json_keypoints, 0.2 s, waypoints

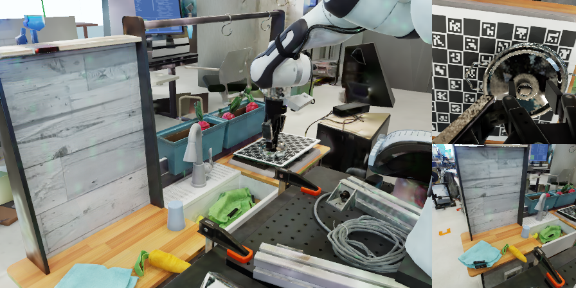R 596 -459 88, 1 2 -100, -17 99 2, 36. Camera -7 520 554, 61 -69 -38, -75 -66 0
{"arm": {"points": [594.5, -461.0, 207.5, 601.0, -486.4, 87.1, 591.5, -431.2, 88.0]}}

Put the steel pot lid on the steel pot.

{"arm": {"points": [591.2, -460.4, 226.0, 597.7, -489.2, 106.0, 587.4, -430.3, 106.1]}}
